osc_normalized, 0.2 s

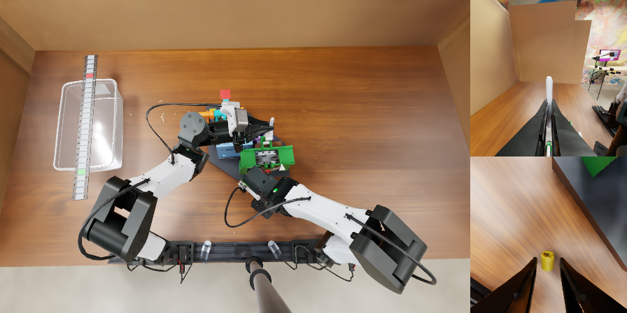R 154 -72 21, 8 9 -99, 78 -63 1, 35. L 305 -64 276, 9 -99 9, -100 -9 1, 8. Camera 29 18 894, 30 0 -95, -1 -100 -1

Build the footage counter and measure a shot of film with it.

[0.003, 0.003, 0.004, 0.000, 0.000, 0.000, 0.32, 0.000, 0.000, 0.000, 0.000, 0.000, 0.000, 1.00]
